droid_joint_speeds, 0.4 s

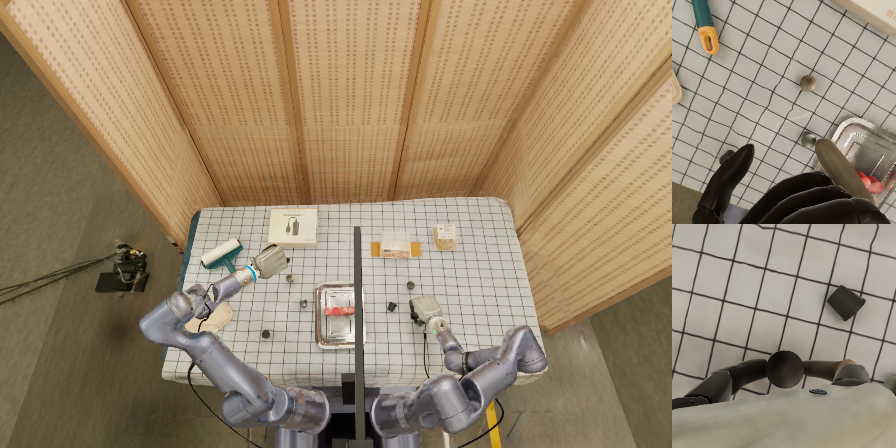R joints 29 -75 4 -107 -51 56 -41, 332 -236 49, -9 32 -94, 97 25 -1, 24, tips -1 97 113, -16 119 140, -25 79 102, -36 78 79, -53 79 71. L joints -71 -39 22 -100 95 56 28, 441 263 260, 8 4 -100, 47 -88 0, 43, tips 36 89 119, 61 125 135, 54 76 86, 61 79 67, 72 81 52. Camera -83 13 1416, 50 3 -86, 3 -100 -2

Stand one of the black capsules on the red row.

[0.36, -0.04, 0.09, -0.33, 0.44, 0.15, -0.40, 0.92, 0.000, 0.000, 0.000, 0.000, 0.000, 0.000, 0.000, 0.000, 0.000, 0.000, 0.000, 0.000, 0.000, 0.000, 0.000, 0.00, 0.00, 0.00, 0.00, 0.00, 0.00, 0.00, 0.52, 0.000, 0.000, 0.000, 0.000, 0.000, 0.000, 0.000, 0.000, 0.000, 0.000, 0.000, 0.000, 0.000, 0.000, 0.000]
